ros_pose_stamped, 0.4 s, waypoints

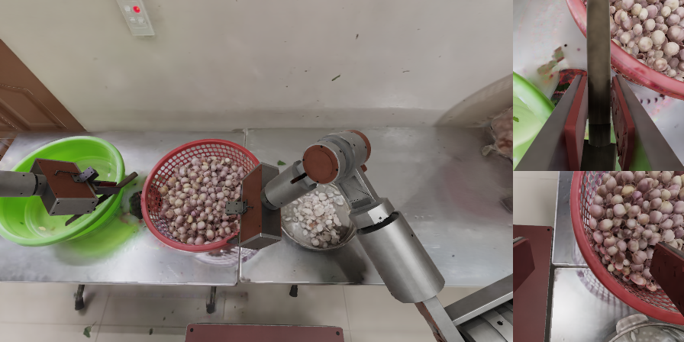R 499 71 242, -1 52 -85, 100 0 -1, 77. L 610 417 206, 38 -44 -81, -72 -69 4, 14. Camera 303 3 796, 52 3 -85, 1 -100 -2
right_pose: {position: {x: 0.4990, y: 0.0707, z: 0.2416}, orientation: {x: -0.682, y: -0.679, z: -0.189, w: 0.195}}
right_gripper: {position: 0.0774}
left_pose: {position: {x: 0.6102, y: 0.4172, z: 0.2058}, orientation: {x: 0.878, y: -0.368, z: 0.274, w: 0.137}}
left_gripper: {position: 0.0138}

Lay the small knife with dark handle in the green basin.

right_pose: {position: {x: 0.5006, y: 0.0722, z: 0.2430}, orientation: {x: -0.681, y: -0.680, z: -0.191, w: 0.193}}
left_pose: {position: {x: 0.6570, y: 0.5138, z: 0.1740}, orientation: {x: 0.925, y: -0.220, z: 0.291, w: 0.101}}
left_gripper: {position: 0.0005}
